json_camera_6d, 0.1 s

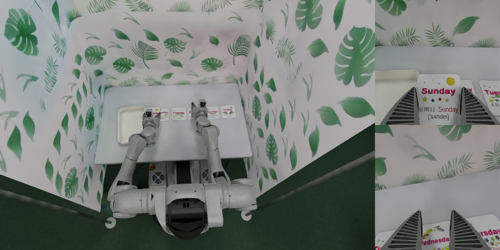R 68 -140 1517, -5 -44 89, 99 11 11, 60. L -232 -73 1477, -8 -41 91, 100 -7 5, 88. Camera 1351, 1 -47 -88
{"right": {"position": [0.068, -0.140, 1.517], "rotation": [0.149, -0.889, -0.433, 0.988, 0.112, 0.110], "gripper": 0.060}, "left": {"position": [-0.232, -0.073, 1.477], "rotation": [-0.044, -0.909, -0.414, 0.996, -0.073, 0.055], "gripper": 0.088}}

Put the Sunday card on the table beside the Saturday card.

{"right": {"position": [0.068, -0.140, 1.517], "rotation": [0.149, -0.889, -0.433, 0.988, 0.112, 0.110], "gripper": 0.060}, "left": {"position": [-0.186, -0.100, 1.495], "rotation": [-0.033, -0.917, -0.398, 0.998, -0.050, 0.034], "gripper": 0.085}}
